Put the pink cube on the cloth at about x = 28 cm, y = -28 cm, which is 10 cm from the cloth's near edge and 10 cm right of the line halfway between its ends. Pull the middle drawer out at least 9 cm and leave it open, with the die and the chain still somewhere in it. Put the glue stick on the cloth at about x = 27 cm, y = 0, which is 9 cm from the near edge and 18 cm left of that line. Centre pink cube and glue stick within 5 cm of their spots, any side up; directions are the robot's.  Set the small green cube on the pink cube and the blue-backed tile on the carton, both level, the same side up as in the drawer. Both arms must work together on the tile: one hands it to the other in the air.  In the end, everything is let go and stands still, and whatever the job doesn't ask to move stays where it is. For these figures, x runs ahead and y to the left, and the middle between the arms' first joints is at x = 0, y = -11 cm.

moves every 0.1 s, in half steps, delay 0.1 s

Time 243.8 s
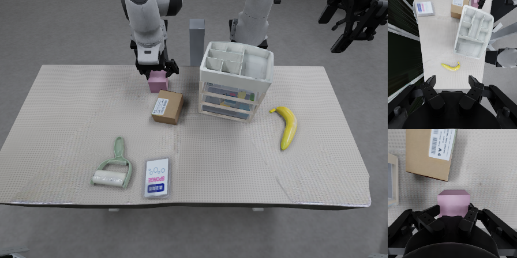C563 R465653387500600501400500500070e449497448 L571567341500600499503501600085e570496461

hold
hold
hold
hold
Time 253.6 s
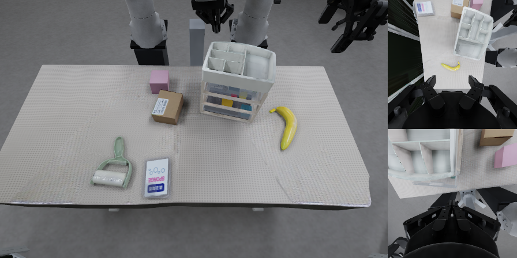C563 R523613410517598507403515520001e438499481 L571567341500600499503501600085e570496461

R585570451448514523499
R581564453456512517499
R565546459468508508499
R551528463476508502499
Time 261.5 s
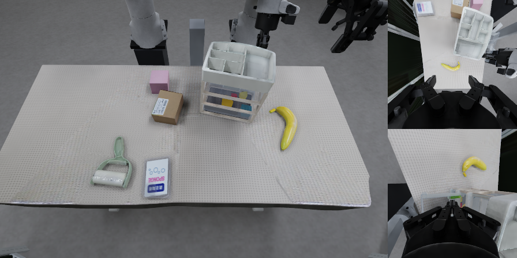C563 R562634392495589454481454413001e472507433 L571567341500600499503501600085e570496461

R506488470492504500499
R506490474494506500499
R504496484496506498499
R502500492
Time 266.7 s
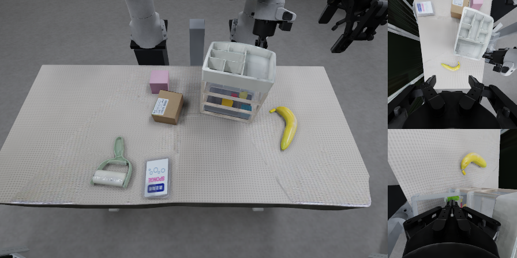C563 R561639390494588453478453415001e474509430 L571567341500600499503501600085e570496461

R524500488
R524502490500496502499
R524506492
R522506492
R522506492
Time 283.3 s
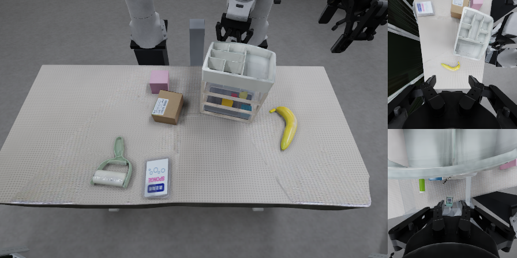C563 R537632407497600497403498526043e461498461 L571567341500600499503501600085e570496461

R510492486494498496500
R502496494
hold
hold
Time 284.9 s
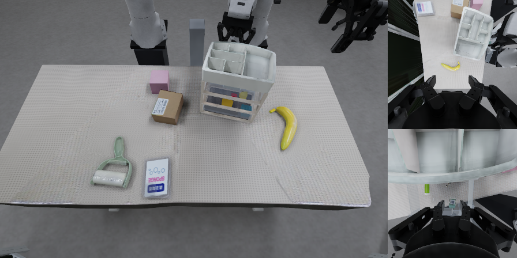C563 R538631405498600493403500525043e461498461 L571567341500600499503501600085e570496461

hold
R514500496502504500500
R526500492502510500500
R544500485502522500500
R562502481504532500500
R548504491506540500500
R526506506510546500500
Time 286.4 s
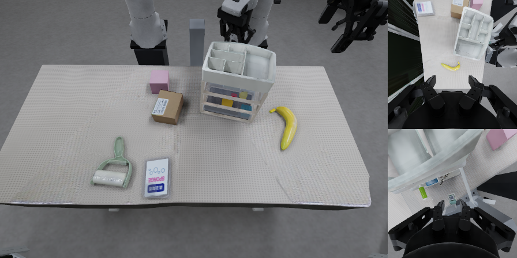C563 R539631409497600494418501558043e461498463 L571567341500600499503501600085e570496461

R494498506502504504500
R494498506504504504500
R496498506
R500496504
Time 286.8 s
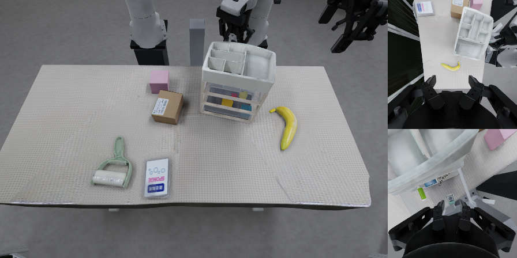C563 R538631410496600495419500559043e461498463 L571567341500600499503501600085e570496461

R502496502
R504496500
R504496498
R502498498
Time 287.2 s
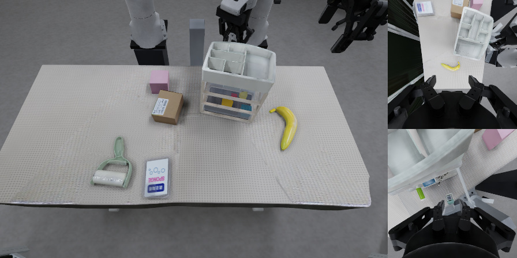C563 R538631410495600495420499560043e461498464 L571567341500600499503501600085e570496461

hold
hold
hold
hold
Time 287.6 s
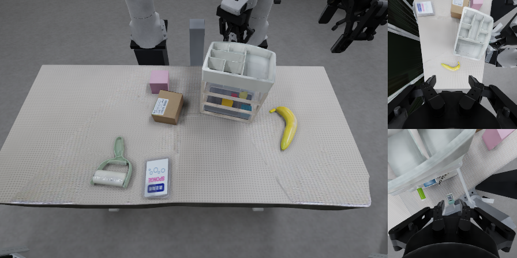C563 R538630410495600496420499560043e461498464 L571567341500600499503501600085e570496461

hold
R502508496498484500500
R502514492498468500500
R504526488496448500500
R506536484496434498500
R506546486498448496500
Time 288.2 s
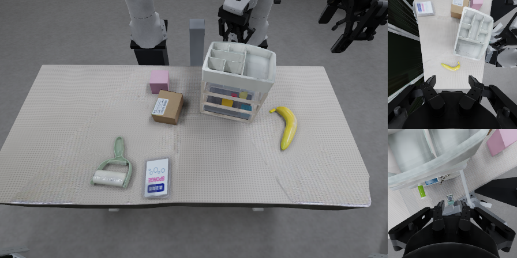C563 R538631409495600493412498548043e461498463 L571567341500600499503501600085e570496461

R504552492500466496500
R504552496502482496500
R506550498502488496500
R508544496502494494500
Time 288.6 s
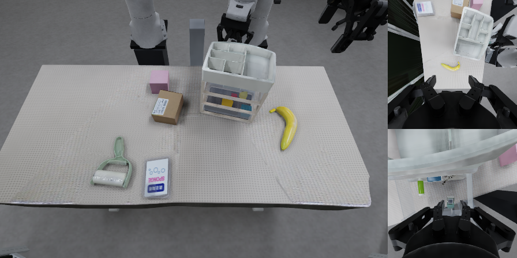C563 R537636408495599491406498533043e462498456 L571567341500600499503501600085e570496461

R510540498502498494500
R510530498502498492500
R512520498502500492500
R512512498502498492500
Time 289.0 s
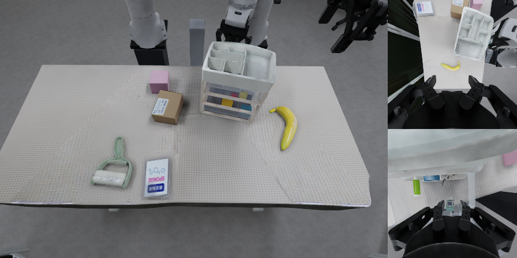C563 R537640408494600492405497532043e463499450 L571567341500600499503501600085e570496461

R512508498500498494500
R510508496500498494500
R510508496500498494500
R508508498
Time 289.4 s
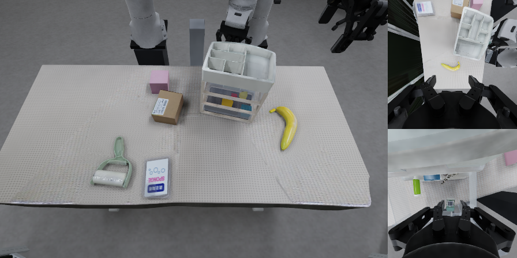C563 R537641408495600492405498531043e463499448 L571567341500600499503501600085e570496461

R506506500
R504504502
R502502504
hold
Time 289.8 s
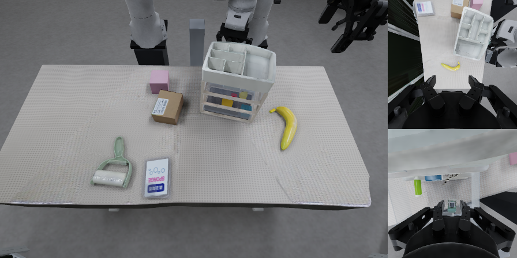C563 R538642407498600493405500531043e463500446 L571567341500600499503501600085e570496461

hold
hold
R498498498
R498498496
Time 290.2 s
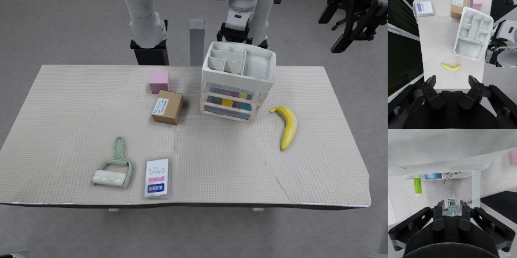C563 R539642408498600493405500531043e463500446 L571567341500600499503501600085e570496461

R498498496
R498498498
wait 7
R498498500498500500460
R498498500498500500460
R498500500500500500462
R498500502500500500471
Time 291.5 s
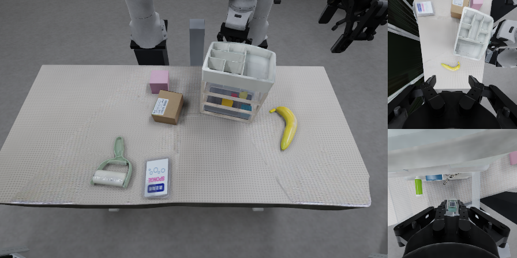C563 R539641407498600492405500531025e463500446 L571567341500600499503501600085e570496461

R498502502500500500478
R498502504500500500478
R498502502500500500478
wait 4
R500490502
R500478502
R500452500
R500426498
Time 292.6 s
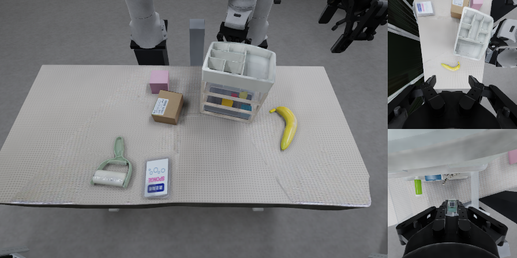C563 R538641408498600493405501532022e462499449 L571567341500600499503501600085e570496461

R492422496498500502490
R486428498496502504490
R476442506498520504490
R466456513502538502490
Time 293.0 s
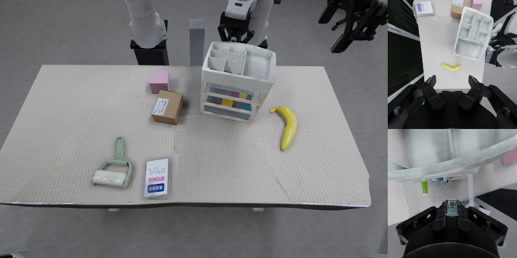C563 R538632408499600492407502536022e461498462 L571567341500600499503501600085e570496461

R448462519506566500490
R436464525506588498490
R426462531506602500490
R423458535504610500490
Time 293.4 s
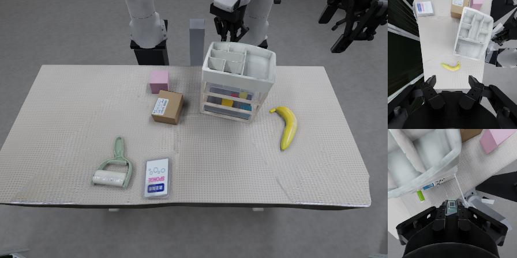C563 R532627410498600496423501564022e458498474 L571567341500600499503501600085e570496461

R424460533504608502490
R428462529502602502490
R438468523502588502490
R448474521502574500490
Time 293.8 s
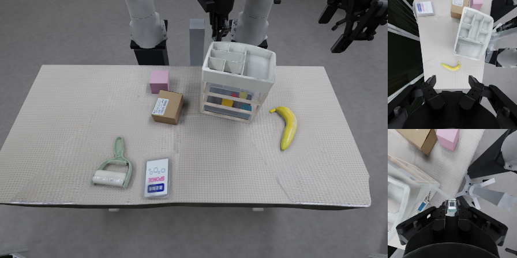C563 R521623413496600499468500595022e454501489 L571567341500600499503501600085e570496461

R456480517504556500490
R460484515504544500490
R438484509504540500490
R418484505506542500490
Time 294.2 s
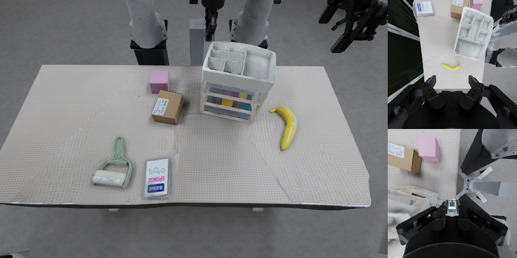C563 R514621414495600499497500600022e452505499 L571567341500600499503501600085e570496461

R384486492504550500490
R360490478504556500490
R342492468502562500490
R333492462502564502490
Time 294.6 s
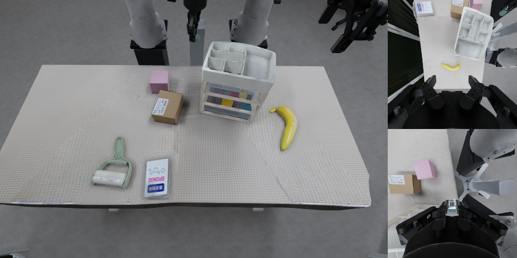C563 R497620411495600502523499597022e450509506 L571567341500600499503501600085e570496461

R339498452502566504490
R351504444502566504490
R387520430504560504490
R419536415504552504490
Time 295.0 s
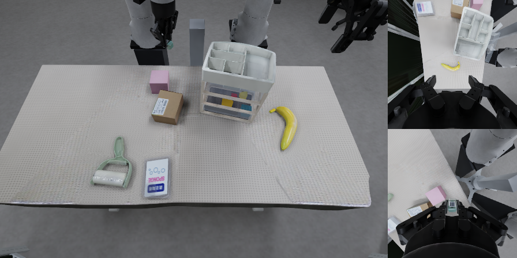C563 R473620403495600502554501584022e456512509 L571567341500600499503501600085e570496461

R459546413506540502490
R491552416508530500490
R515544432510520498490e524438344
R525534444510514496490e512454370
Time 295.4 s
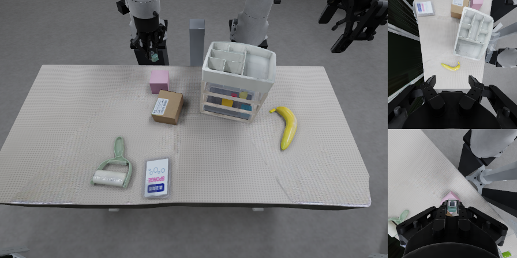C563 R463626392492600502571504570022e465507496 L571567341500600499503501600085e570496461

R525520462508506496490
R522510474506502496490
R518504482
R514502486
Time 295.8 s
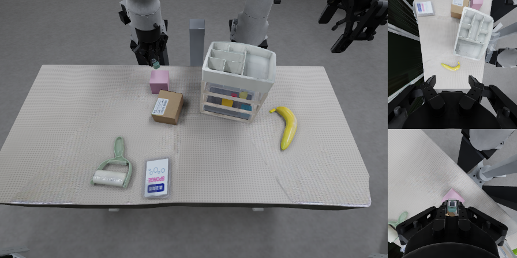C563 R464629388494600505575501567022e466502485 L571567341500600499503501600085e570496461

R512502488
R510502490
R506502494
R502502496
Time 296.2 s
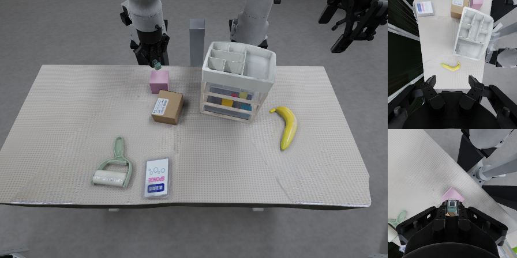C563 R466629387494600505574501567022e466502483 L571567341500600499503501600085e570496461

hold
hold
hold
hold
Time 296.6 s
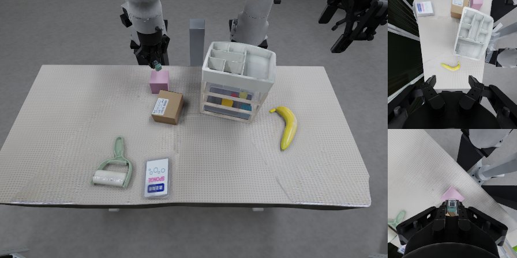C563 R466629386495600506574500567022e466501481 L571567341500600499503501600085e570496461

hold
R498508502
R498518502
R498536504
R498552504
R496560506
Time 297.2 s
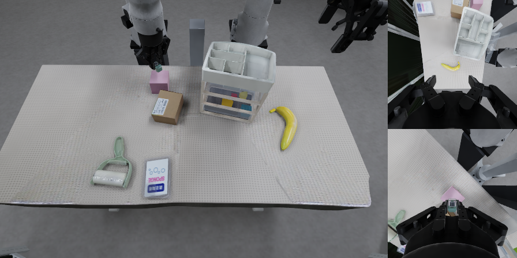C563 R466631386494600506574500567022e466501479 L571567341500600499503501600085e570496461

R496560506
R498550506
R498540504
R498528504
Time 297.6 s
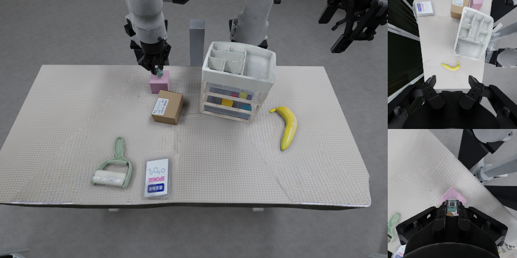C563 R466638386494600506574500567022e465499472 L571567341500600499503501600085e570496461

R496522504
R496514504
R496510504
R494506504
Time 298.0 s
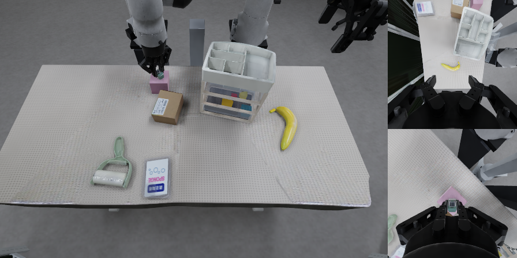C563 R466641386495600506574499567022e463498468 L571567341500600499503501600085e570496461

R494506502
R494504502
R494504502
R494504504
R496504504
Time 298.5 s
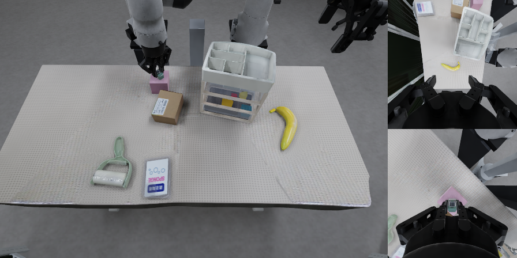C563 R466641386495600506574500567022e463498467 L571567341500600499503501600085e570496461

R498504504
hold
hold
hold
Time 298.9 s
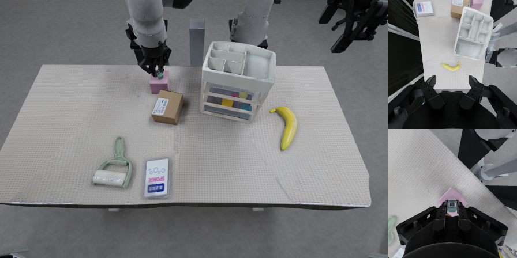C563 R466641387494600506574500567022e463498467 L571567341500600499503501600085e570496461

hold
R500498498500500500516
R500498498500500500516
R500498498500500500516
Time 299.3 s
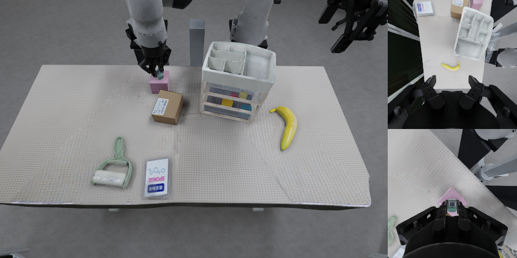C563 R466641387494600506574500567026e463498467 L571567341500600499503501600085e570496461

R500498498500500500508
hold
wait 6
R500486500
R500474500
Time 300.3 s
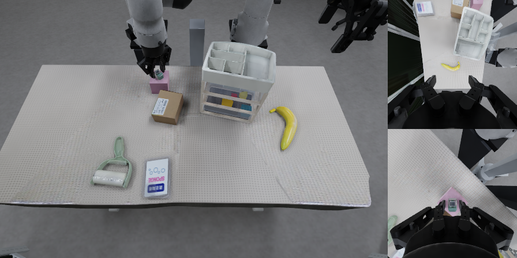C563 R466641386494600506574500567038e463498468 L571567341500600499503501600085e570496461

R502450504
R504426508
R522428526506484502500
R539438539508470502500
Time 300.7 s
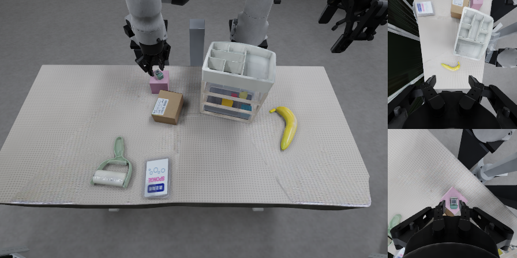C563 R465636386494600507575500566038e464499472 L571567341500600499503501600085e570496461

R571456573516442502500
R595470599524422502500
R616476622532404500500
R628476632538394499500
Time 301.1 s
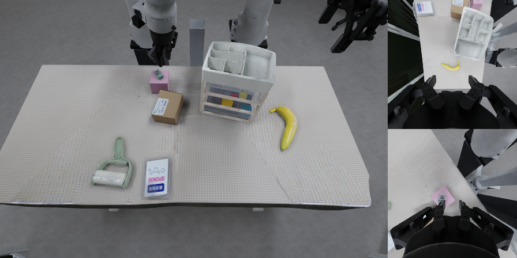C563 R475631394489599512555496583038e464501483 L571567341500600499503501600085e570496461

R632476638544390495500
R632478638548388493500
R632480630552390489500
R632482624558392487500
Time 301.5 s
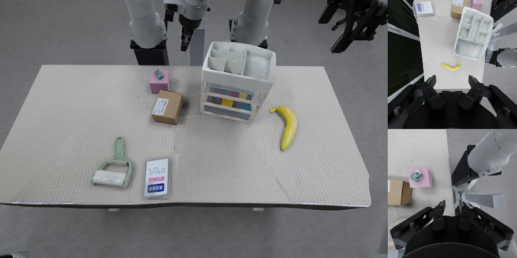C563 R494628413479595522505479598038e460501487 L571567341500600499503501600085e570496461

R627486590554396485500
R625486556550400483500
R618488498522408482500
R611488452496414480500
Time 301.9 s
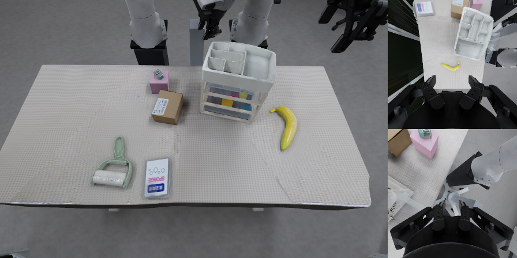C563 R512625424470592526456463582038e459499477 L571567341500600499503501600085e570496461

R609492410474418480500
R606496388462418483500
R614508394458426481500
R623520406458436475500
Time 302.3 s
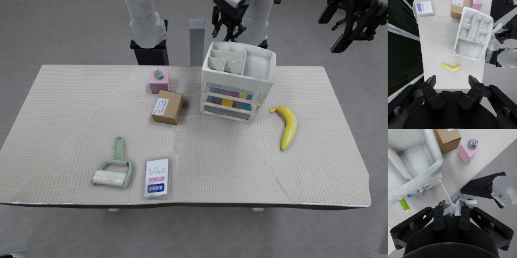C563 R527623410473596498424480561038e461498467 L571567341500600499503501600085e570496461

R629538432463452467500
R633548456469462460500
R622552480479472460500
R610554494485480464500
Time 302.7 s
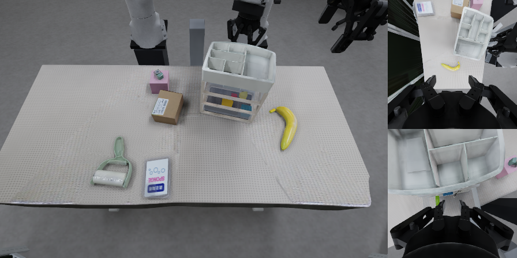C563 R546626396492594467408506539038e463499454 L571567341500600499503501600085e570496461

R582544501494488474500
R560536503498492482500
R538524505502496490500
R524514506
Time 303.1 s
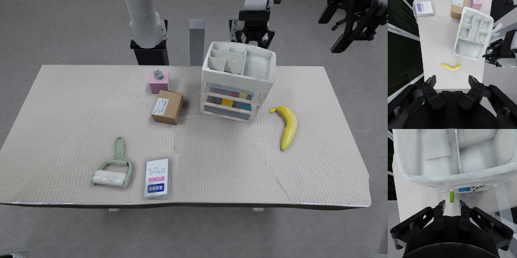C563 R557631395508592461408521532038e464502439 L571567341500600499503501600085e570496461

R512506506
R508504504
R506504504
R504504504
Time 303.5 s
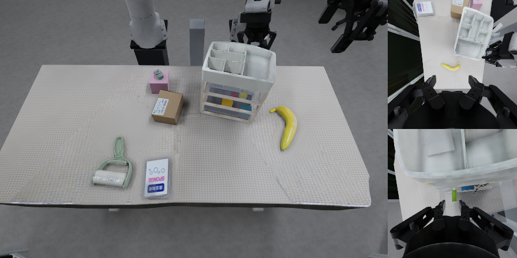C563 R559632395509592462408523531038e464503436 L571567341500600499503501600085e570496461

R502504504
R502504504
hold
hold
